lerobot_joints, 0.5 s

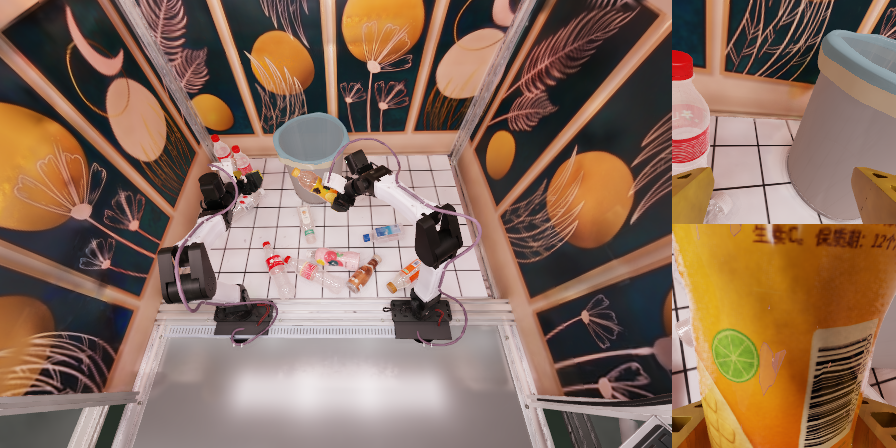R joints 33 102 87 -40 -21 -42, 360 -17 185, 26 58 -78, 96 -23 15, 58. L joints 9 79 44 22 25 -12, 431 296 243, 93 -29 -22, -22 -93 28, 78. Camera -211 -42 954, 51 3 -86, 0 -100 -3
{"right_j1.pos": 32.8, "right_j2.pos": 102.0, "right_j3.pos": 86.6, "right_j4.pos": -40.4, "right_j5.pos": -21.1, "right_j6.pos": -42.0, "right_grip.pos": 60, "left_j1.pos": 8.7, "left_j2.pos": 78.6, "left_j3.pos": 44.1, "left_j4.pos": 21.6, "left_j5.pos": 24.8, "left_j6.pos": -11.6, "left_grip.pos": 80}

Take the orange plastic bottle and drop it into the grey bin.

{"right_j1.pos": 36.8, "right_j2.pos": 99.0, "right_j3.pos": 85.5, "right_j4.pos": -30.2, "right_j5.pos": -29.2, "right_j6.pos": -26.0, "right_grip.pos": 54, "left_j1.pos": 6.5, "left_j2.pos": 63.4, "left_j3.pos": 52.1, "left_j4.pos": 4.0, "left_j5.pos": 59.7, "left_j6.pos": -31.4, "left_grip.pos": 63}
